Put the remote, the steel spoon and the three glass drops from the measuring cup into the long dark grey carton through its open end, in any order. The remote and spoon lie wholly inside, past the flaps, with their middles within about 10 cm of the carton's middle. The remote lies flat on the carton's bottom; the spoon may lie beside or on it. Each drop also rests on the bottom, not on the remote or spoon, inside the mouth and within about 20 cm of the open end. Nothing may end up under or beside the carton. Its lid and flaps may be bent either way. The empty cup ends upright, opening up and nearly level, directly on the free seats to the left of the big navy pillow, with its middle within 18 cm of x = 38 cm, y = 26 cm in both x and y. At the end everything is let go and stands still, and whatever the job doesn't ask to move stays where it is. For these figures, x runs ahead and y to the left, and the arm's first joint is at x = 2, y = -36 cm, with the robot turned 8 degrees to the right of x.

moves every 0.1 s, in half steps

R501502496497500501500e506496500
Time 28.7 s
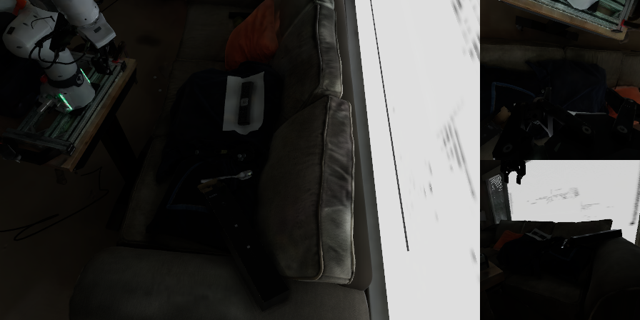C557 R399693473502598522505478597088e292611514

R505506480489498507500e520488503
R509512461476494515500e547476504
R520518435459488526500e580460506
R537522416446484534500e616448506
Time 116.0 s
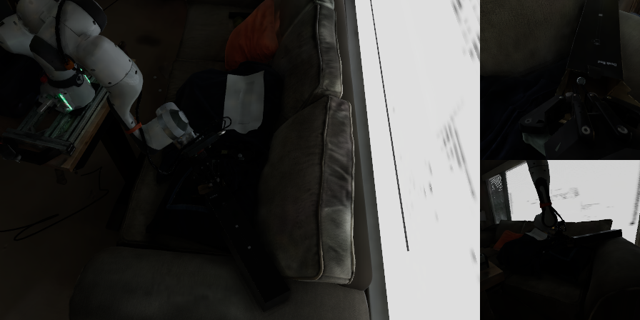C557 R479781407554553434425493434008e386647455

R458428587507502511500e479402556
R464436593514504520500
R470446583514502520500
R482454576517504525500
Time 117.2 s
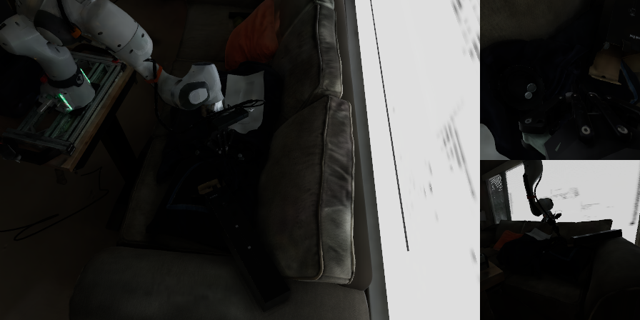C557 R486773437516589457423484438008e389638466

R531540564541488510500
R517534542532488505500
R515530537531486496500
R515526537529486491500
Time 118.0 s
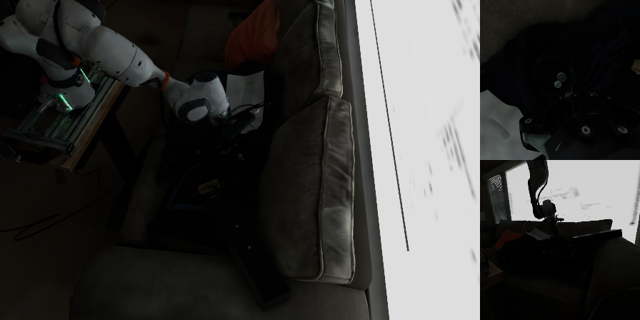C557 R493781446524596484430505429008e388648456

R504506533516490495500
R502506530515492494500
R500506530515492494500
R500506530515492494500
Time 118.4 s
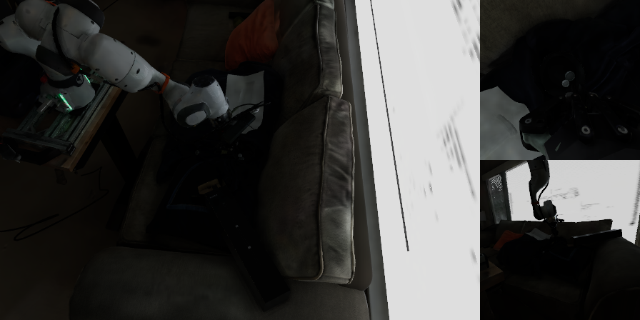C557 R495782448528595490432512427008e387651453

R499504527514492496500
R496502524509492499500
R494500519506494500500
R492498518504496501500
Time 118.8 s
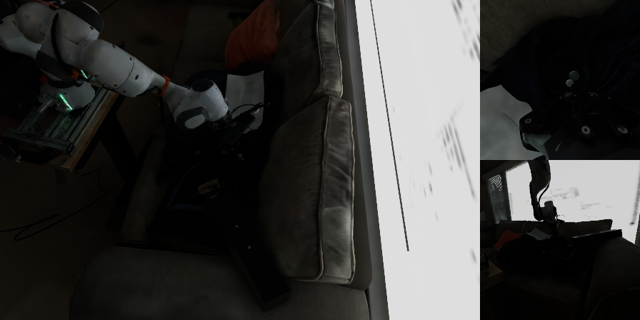C557 R496783449530595494434516427008e386653451

R492496518
R490494518
R488496515
R486498510
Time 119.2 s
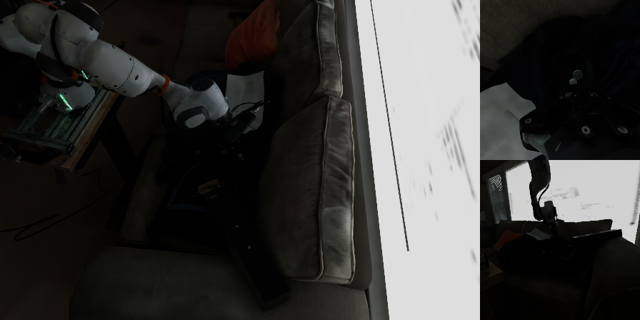C557 R497782451531595496435518426008e386653451

R485500506
R489500501
R492500499
R496498499
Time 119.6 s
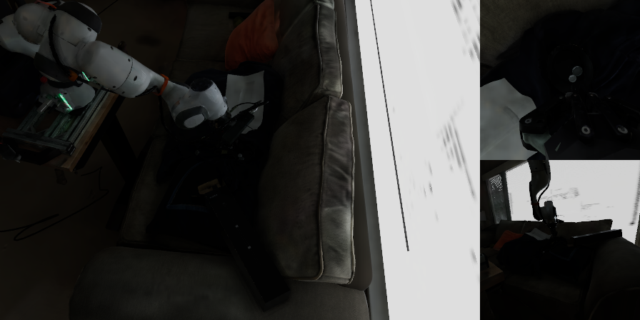C557 R495783452530595496435517426008e385653450

R498496499
R499496497
R499496497
R499496496
R499496497
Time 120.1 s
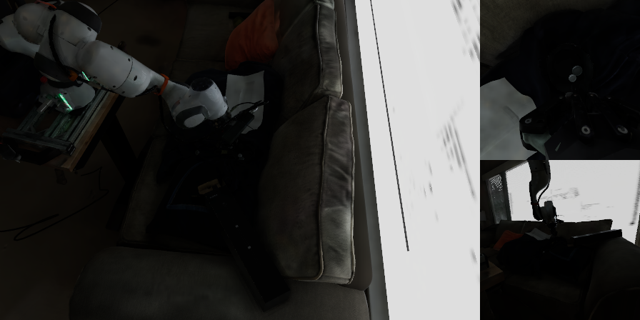C557 R495782452529596496435517426008e385653450

R499496497
hold
hold
hold
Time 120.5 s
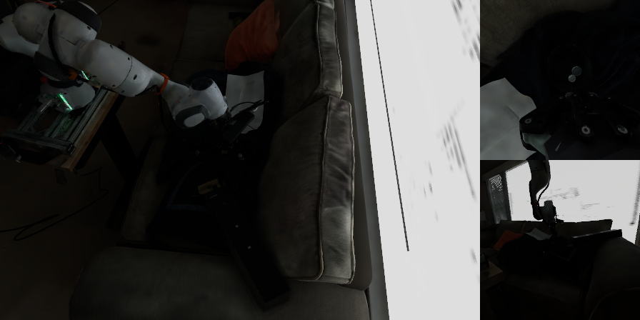C557 R495782452529596496435517426008e385652450

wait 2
R511516487501500503492
R521528476502500507492
R526528475502500505493
R535536478505500504500
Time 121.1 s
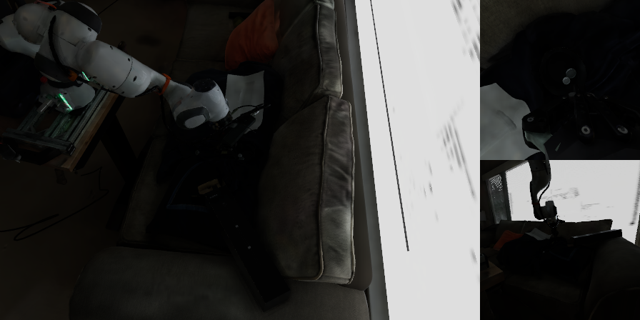C557 R495783448526596495434514426000e385654450

R539542486506498502500
R539546490506498502500
R538542494
R535540497
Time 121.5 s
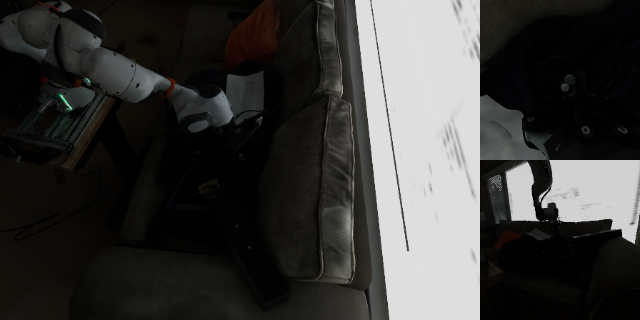C557 R497787446524597496434513426000e387658449

R530536500
R527536501
R525534500
R525536500
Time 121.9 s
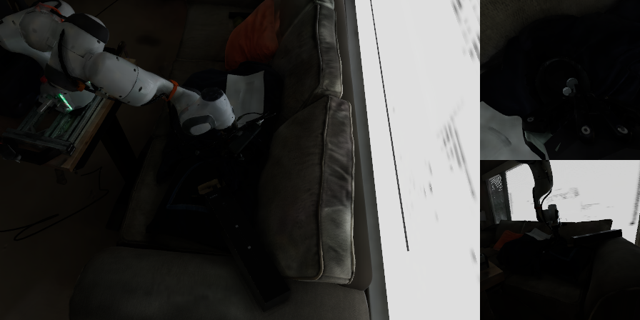C557 R498789446524597496434514426000e388661449

R523532500
R520528498
R518522498
R516520497
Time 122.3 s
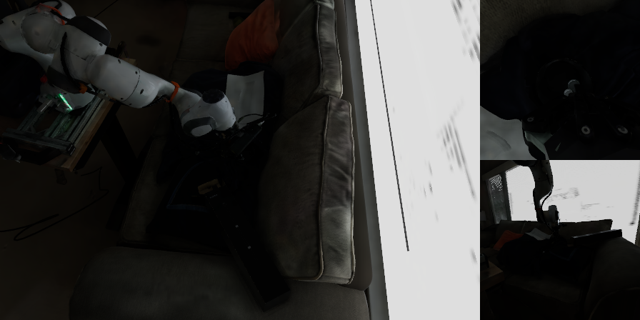C557 R499791446524597497434514426000e388663449

R515518499
R515518499
R513516500
R511512499
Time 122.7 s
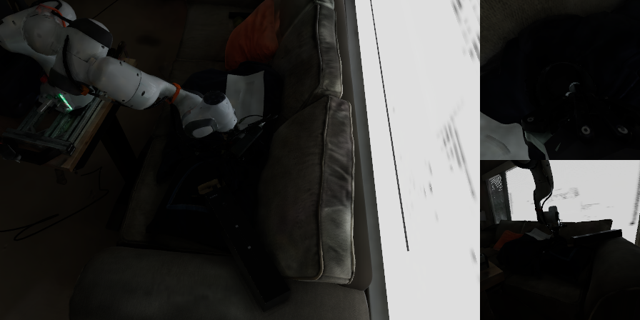C557 R501793446525597497434514426000e389665449

R506506500
R502506501
R499506502
R499506502
R499504502
R499504502
R499504502
R499504502
R499504502
R499504502
R499504502
R507504504
R515506505
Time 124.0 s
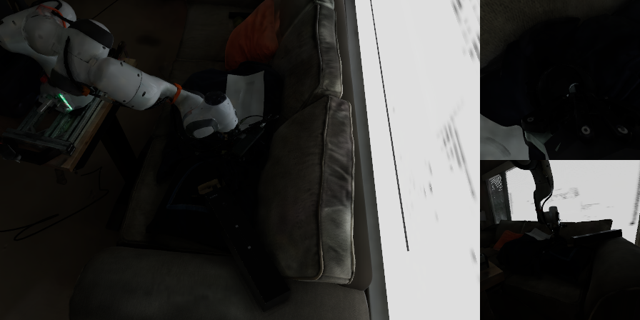C557 R501793446524597497434514426000e389666450

R520506511
R522506516
R519506524
R515508530
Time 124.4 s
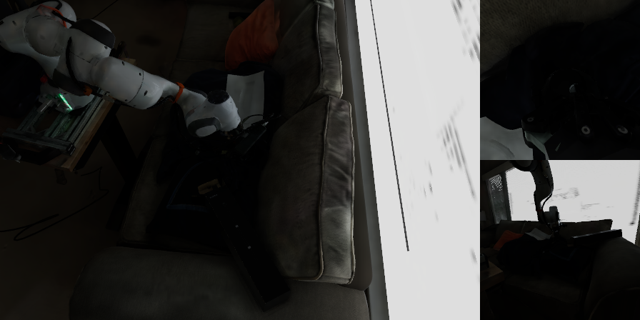C557 R504792446524597496435513426000e390667450

R511508536
R507510541
R505510535
R502510530
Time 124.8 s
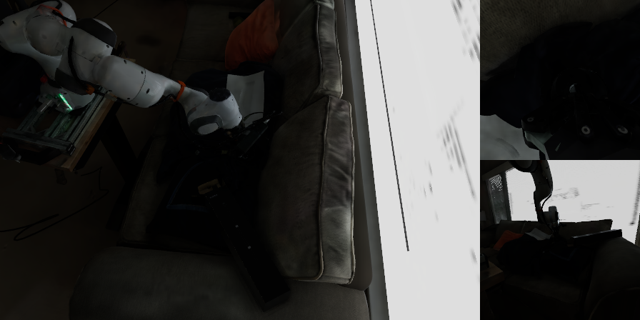C557 R505792448525597496436514425000e391667451

R500512525
R499512523
R494500523
R492488523
R480472527504502501500
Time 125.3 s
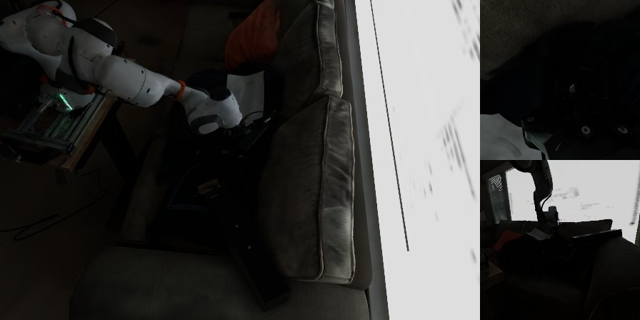C557 R505792450525597497436514425000e391666451

R466456526
R450440523501500503500
R435424516499498502500
R439430506
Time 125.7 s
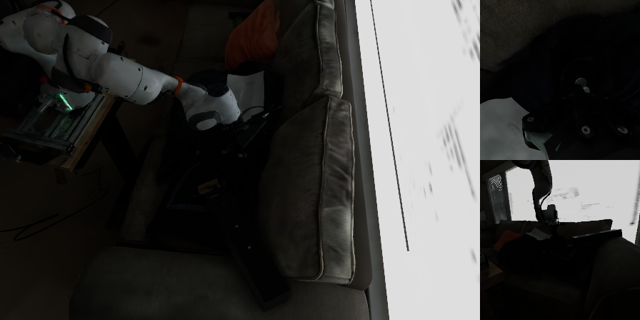C557 R503787453525597499437516424000e389663450

R446446503
R457462502
R466472505
R473476505
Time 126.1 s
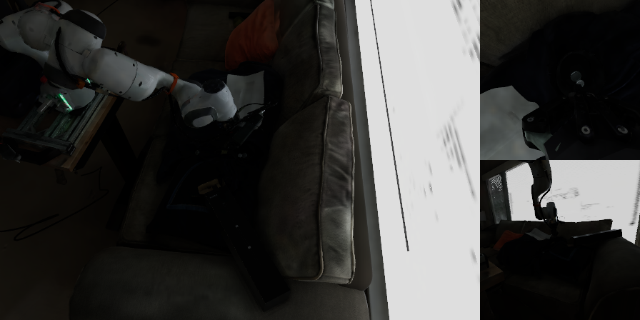C557 R500785453524597499438515423000e387659449

R476476502
R478478501
R482484502
R487492506
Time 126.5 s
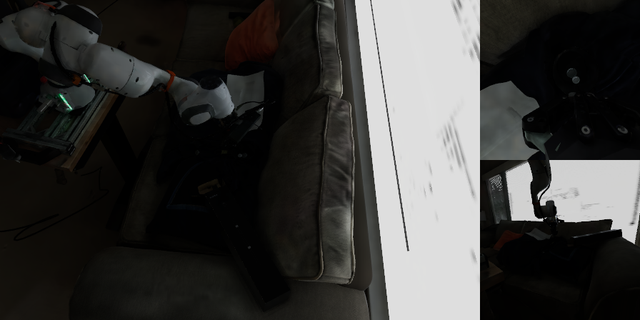C557 R498781453524597498436514424000e386655450

R496500507
R502502505
R506504502
R506504500
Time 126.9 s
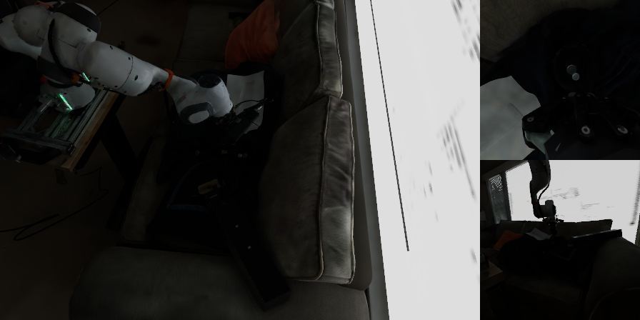C557 R497781454524597498437514424000e385654450

R507504498
R505504498
R505504498
R505504498
R504504499
R504504499
R520518490499500497527
R534532480499500496527
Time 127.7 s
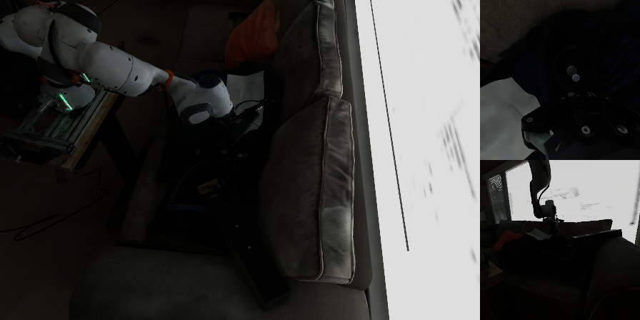C557 R498781453525597498437514424008e385655449

R532530481499500496525
R536538483499498496515
R537538485499496496505
R534534486
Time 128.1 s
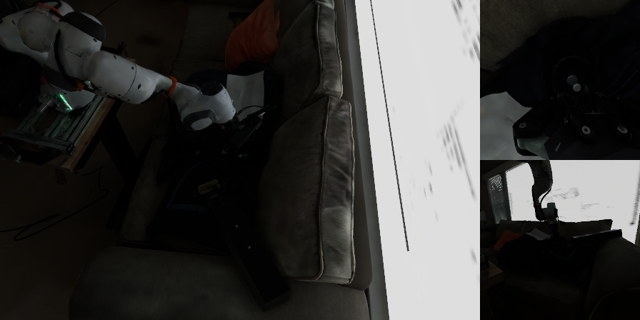C557 R501786450527596498436516425028e387661449

R529534491
R523532493
R520530496
R516522497
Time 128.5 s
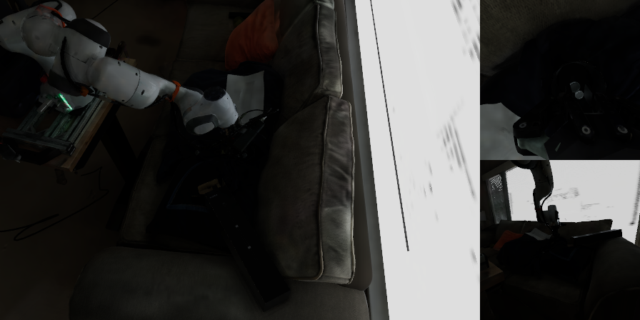C557 R503790450527596499436517425028e388665449

R514520496
R514518496
R512520496
R511522498
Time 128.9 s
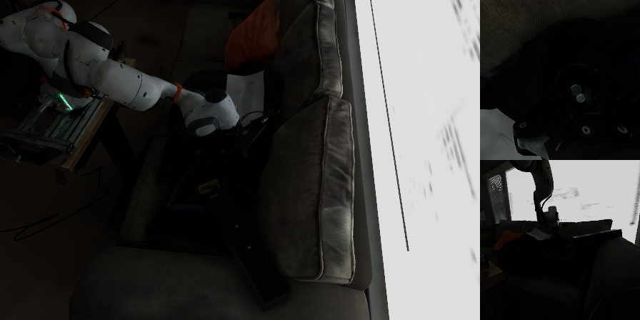C557 R504792450528596499436517425028e389668449

R511518498
R509514499
R509508499
R507506498
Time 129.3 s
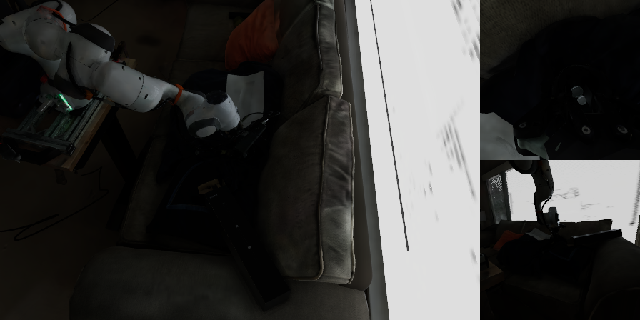C557 R505793450528596499436517425028e390669449

R505504498
R505504498
R505504498
R503502499
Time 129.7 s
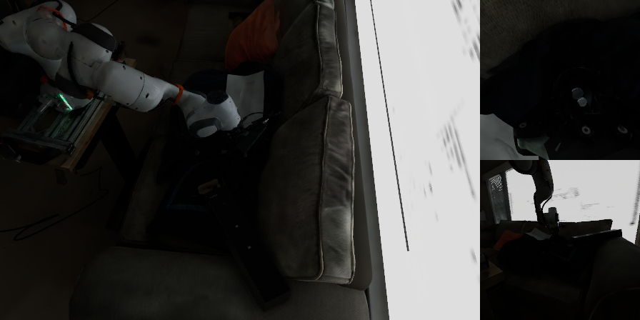C557 R506794449528596498438516423028e390669450

hold
hold
hold
hold
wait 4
